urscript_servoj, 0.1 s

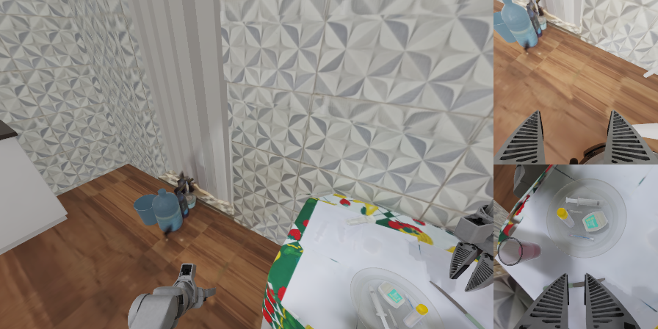R joints 85 -82 -164 -75 11 20 74, 334 -560 134, -19 9 -98, 98 10 -18, 29. L joints 67 0 0 -102 0 54 -1, 442 218 -152, 51 -2 -86, -1 -100 2, 119. Base. Camera 47 23 692, 84 1 -54, 0 -100 0
servoj([1.4856, -1.4396, -2.8695, -1.3152, 0.1897, 0.3449, 1.2885]) # right
rq_move(193) # right
servoj([1.1686, -0.0026, 0.0065, -1.7794, -0.0079, 0.9504, -0.0097]) # left
rq_move(2) # left
set_base([0.000, 0.000, 0.0000])

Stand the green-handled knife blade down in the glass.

servoj([1.4659, -1.4437, -2.8388, -1.3129, 0.1908, 0.3234, 1.2926]) # right
rq_move(191) # right
set_base([0.000, 0.000, 0.0003])
